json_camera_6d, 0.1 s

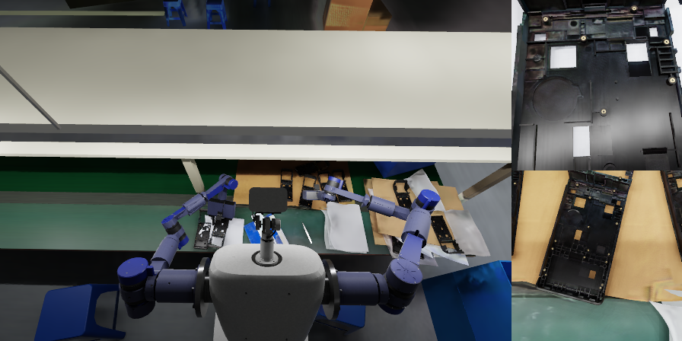R 324 134 1388, 0 6 100, 100 2 0, 81. L -200 306 1413, -11 93 36, -98 -16 12, 75. Camera 1398, 0 -52 -85
{"right": {"position": [0.324, 0.134, 1.388], "rotation": [0.021, -0.998, 0.060, 1.000, 0.021, -0.005], "gripper": 0.081}, "left": {"position": [-0.200, 0.306, 1.413], "rotation": [-0.166, 0.340, -0.926, -0.980, -0.161, 0.117], "gripper": 0.075}}

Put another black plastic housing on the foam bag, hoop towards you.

{"right": {"position": [0.324, 0.134, 1.388], "rotation": [0.020, -0.998, 0.060, 1.000, 0.020, -0.004], "gripper": 0.082}, "left": {"position": [-0.202, 0.308, 1.416], "rotation": [-0.160, 0.347, -0.924, -0.980, -0.165, 0.108], "gripper": 0.082}}
